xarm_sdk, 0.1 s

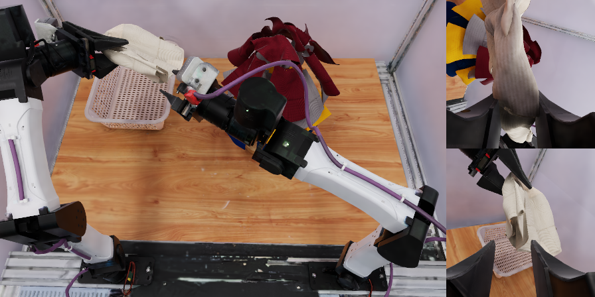R 262 116 468, 50 85 15, 76 -52 38, 40. L 352 230 466, 72 -59 -35, 33 -15 93, 31. Camera -161 -6 962, 50 3 -87, 3 -100 -2
right.set_servo_cartesian([262.3, 115.8, 468.2, 68.6, -65.6, 169.1])
right.set_gripper_position(396)
left.set_servo_cartesian([351.6, 229.6, 466.0, 110.6, 4.7, 52.4])
left.set_gripper_position(304)

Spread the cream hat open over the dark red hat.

right.set_servo_cartesian([260.8, 113.6, 475.9, 67.3, -66.5, 171.3])
right.set_gripper_position(395)
left.set_gripper_position(198)
